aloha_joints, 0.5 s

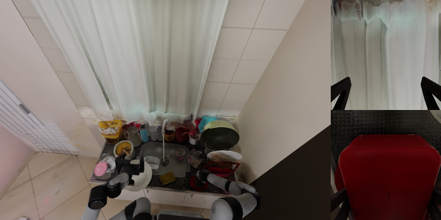R joints -42 49 -76 -104 -8 47 -46, 358 -181 32, -1 -1 -100, 100 -1 -1, 89. L joints 35 69 127 -140 9 -66 -69, 274 250 555, 94 -2 -35, 1 100 -1, 89. Camera -64 71 1277, 68 4 -73, 8 -100 2
[0.609, 1.201, 2.224, -2.438, 0.149, -1.158, -1.199, 0.99, -0.737, 0.849, -1.330, -1.813, -0.139, 0.814, -0.802, 0.99]

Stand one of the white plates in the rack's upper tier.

[0.609, 1.201, 2.224, -2.438, 0.149, -1.158, -1.199, 0.99, -0.850, 0.967, -1.329, -1.993, -0.045, 0.857, -0.855, 1.00]
